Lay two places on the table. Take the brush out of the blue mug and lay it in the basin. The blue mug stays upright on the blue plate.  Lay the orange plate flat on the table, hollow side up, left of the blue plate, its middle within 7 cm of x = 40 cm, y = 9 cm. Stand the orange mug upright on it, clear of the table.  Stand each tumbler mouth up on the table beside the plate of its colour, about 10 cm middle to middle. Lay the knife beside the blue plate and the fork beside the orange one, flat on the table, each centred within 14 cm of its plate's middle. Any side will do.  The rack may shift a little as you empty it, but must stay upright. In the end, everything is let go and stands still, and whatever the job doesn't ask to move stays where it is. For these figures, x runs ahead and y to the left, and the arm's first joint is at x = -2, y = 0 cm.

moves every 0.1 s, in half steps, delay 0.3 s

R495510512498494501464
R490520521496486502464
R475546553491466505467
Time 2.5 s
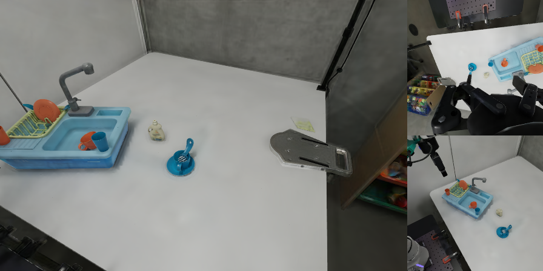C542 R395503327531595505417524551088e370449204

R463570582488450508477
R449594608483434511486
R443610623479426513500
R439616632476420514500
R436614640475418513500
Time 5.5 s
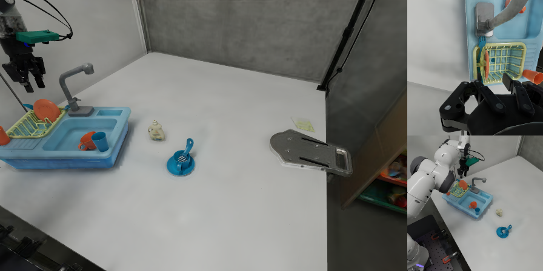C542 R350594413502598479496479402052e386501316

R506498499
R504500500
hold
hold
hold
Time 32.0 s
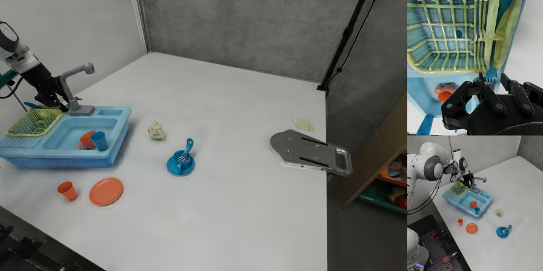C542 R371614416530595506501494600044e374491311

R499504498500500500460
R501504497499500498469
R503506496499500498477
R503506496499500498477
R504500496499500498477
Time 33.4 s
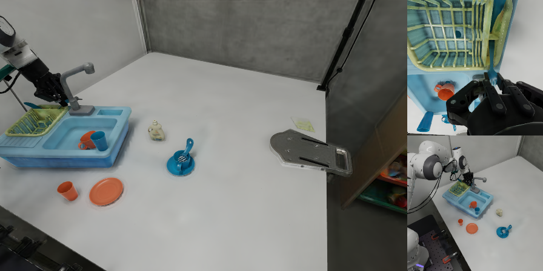C542 R370608417529595507500493600023e374488309

R510374343471428523490
R530388315470414529490
R564406304469406531490
R591418304472402532490
R616438313473402531490
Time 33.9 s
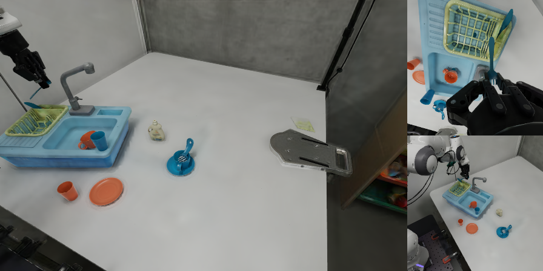C542 R365587409517598505472500596023e380471300

R630456322475404531490
R640476333479418524490
R641488344481432521490
R640504355488456513490
R638514365492474506490
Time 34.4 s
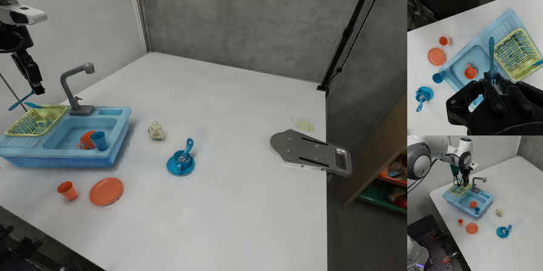C542 R382579382496599490421503562023e395454285

R637526377496488502490
R636538389499494498490
R634554401
R631568409
R627584423502496495490
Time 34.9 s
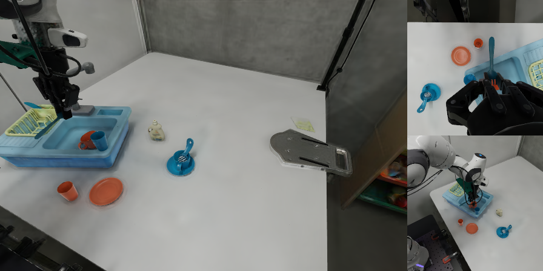C542 R408586361490598481409499542023e404450278

R624600431502496495490
R616616441500496496490
R609628449
R595634461
R583638474
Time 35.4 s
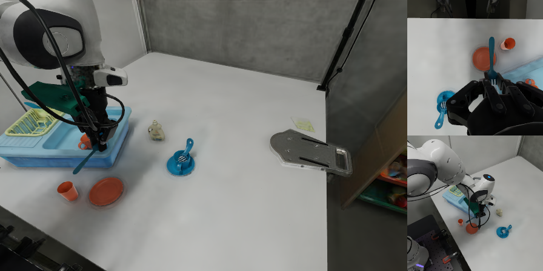C542 R431603347490598482409498542023e412453280

R563628488
R551616499
R536590504
R527566509500496496490
R523536511500496496490
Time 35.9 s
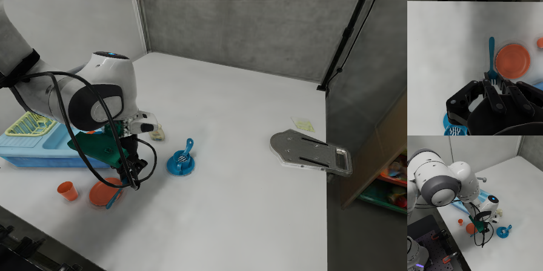C542 R445629339490598482409498542023e424467291

R522514509500496496490
R523500506500496496490
R521500503
R521500503
R521500503
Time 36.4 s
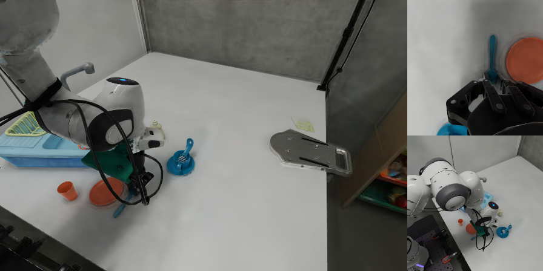C542 R446641339490598482409498542023e428477297

R521500503
R519500502
R516500501
R516500501
R516500501
R516500501
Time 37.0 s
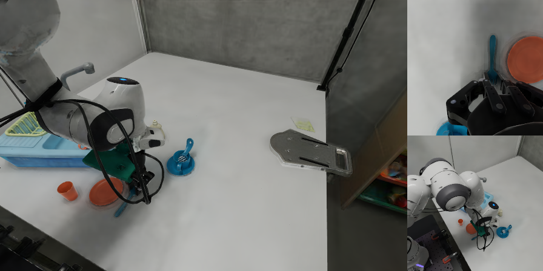C542 R446641339490598482409498541023e428477297

R513500500
R513500498
R510500497
R510500497
R510500497
R510500497
R510500497
R510500497
R510500497
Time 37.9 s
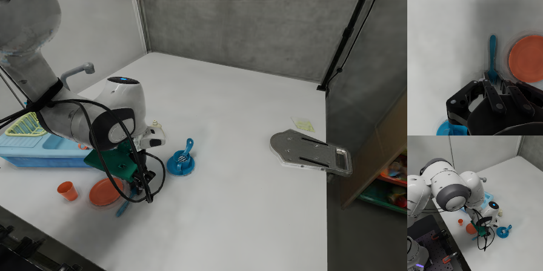C542 R447641340491598482408499540023e428477297

R507498496
R503498496
hold
hold
hold
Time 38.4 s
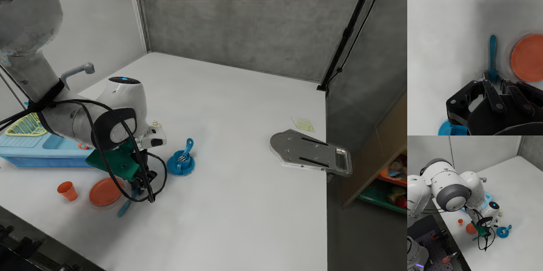C542 R449641340492598482408500540023e428477297

hold
hold
hold
hold
hold
hold
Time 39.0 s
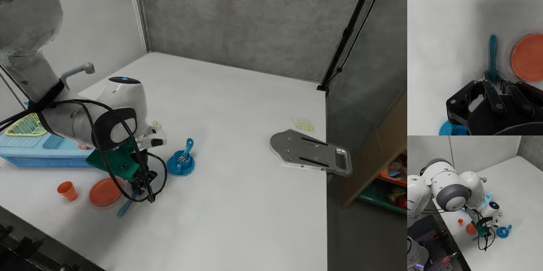C542 R449641340492598482409500541023e428477297

R498498496500500500518
R498498496500500500518
R498488496500500500518
R497476499500500500511
R500500500
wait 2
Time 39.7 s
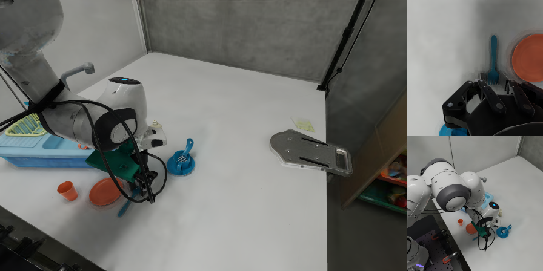C542 R449641339492598482409500541040e428477297

hold
R500492500
R500482500
R499456503
R497430504
R493392517502500499535
R483358524502500499535
R469332540504500500533
R457318553506500499524
R446316561506500499514
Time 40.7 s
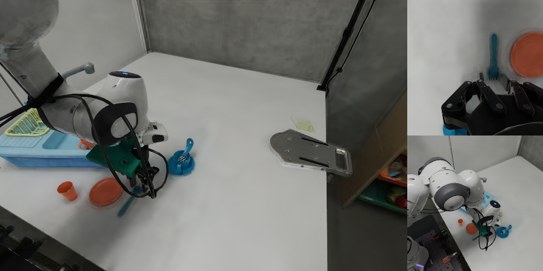C542 R450636341493598483409500541048e427474295

R439320566508500498506
R429332572508500498500
R422344580508500498500
R408368589507500501500
R397390597507502501500
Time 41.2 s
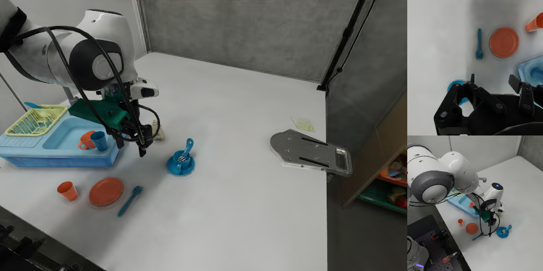C542 R447608355496599487409501541076e419460286

R381436596507502501500
R367474592507502501500
R361524575505500502500
R363562565507500501500
R374596552509500500500
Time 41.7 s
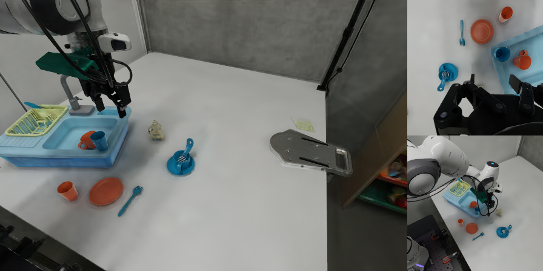C542 R432589372499600494409502541077e410454282

R383616543508500498500
R404618533508500498500
R423612525508500498500
R454582523506500499500
R477556521
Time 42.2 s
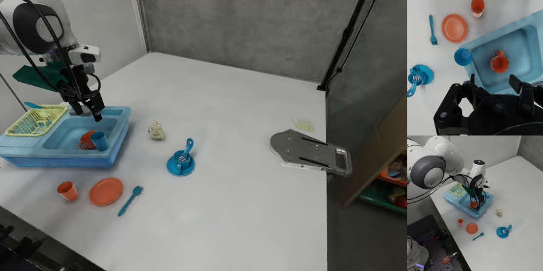C542 R408603380499600497409501541077e405460291

R491524522
R497502521
R494492519
R492488515
R491488513
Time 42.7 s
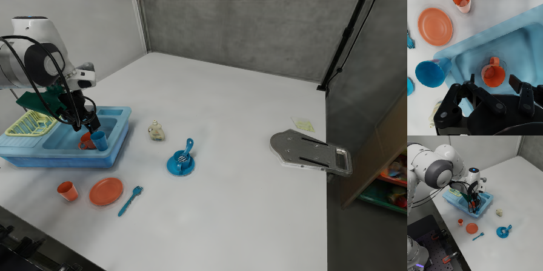C542 R401618381499600499409500541077e404469300

R490490512
R491490509
R494492505
R496494502
R500496500
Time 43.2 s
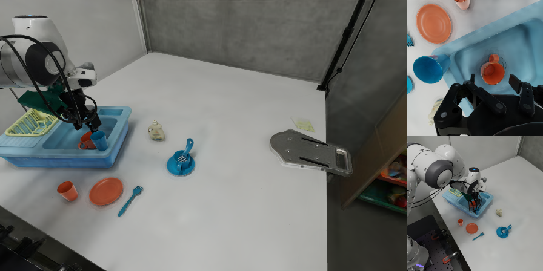C542 R401618382500600500409500541077e404469300

R501496497
R501496497
R501496497
R498496496
R498496496
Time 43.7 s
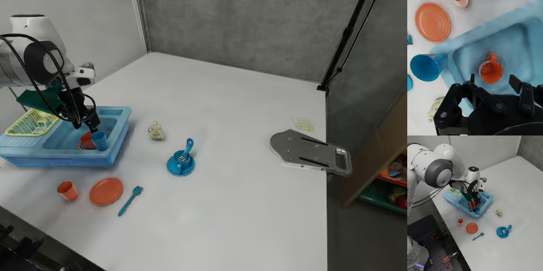C542 R400618383500600500409500541077e403469300

R498498496
R498498496
R498500496
R498500496
R497506495
R497514495
R496534496
R493552499
R493564504
R494570505
R497558508
R500546513
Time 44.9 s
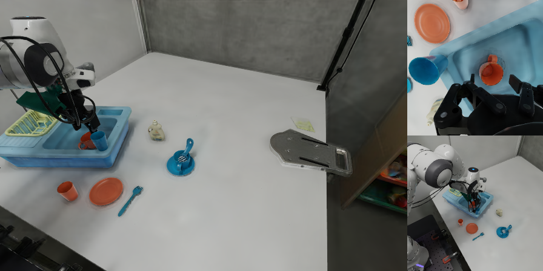C542 R400619382500600500409500541077e403470301

R502530517
R503522519
R503518519
R502518517
R502518517
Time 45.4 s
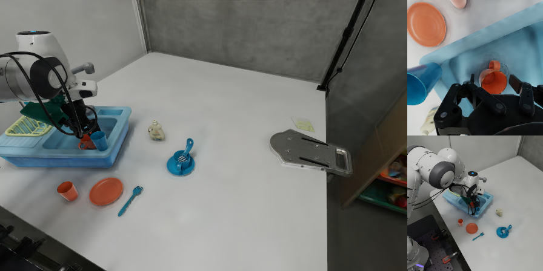C542 R399626381499600500409500541077e403473304

R501518515
R501518515
R501514511
R501508506
R502502504
